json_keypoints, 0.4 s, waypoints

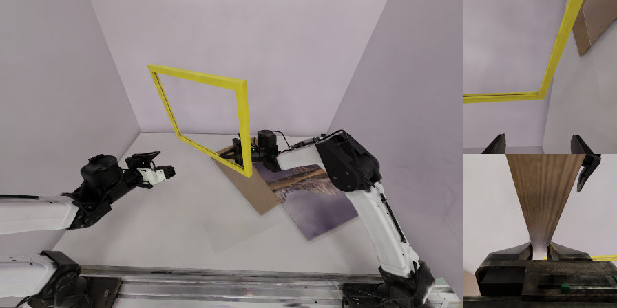R 421 42 128, -3 99 -12, -2 11 99, 15. L 339 257 182, 90 -39 -19, -26 -14 -95, 55. Camera -89 6 590, 76 0 -66, 2 -100 1
{"right": {"points": [424.4, -77.3, 141.5, 421.7, 39.8, 110.2, 421.0, 43.9, 145.1]}, "left": {"points": [230.5, 303.2, 204.5, 328.9, 251.4, 145.8, 348.7, 262.3, 217.7]}}

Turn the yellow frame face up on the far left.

{"right": {"points": [423.9, -85.8, 140.9, 419.0, 34.0, 129.8, 419.7, 34.2, 149.8]}, "left": {"points": [257.9, 262.6, 181.0, 357.2, 201.5, 134.1, 367.2, 206.7, 207.9]}}
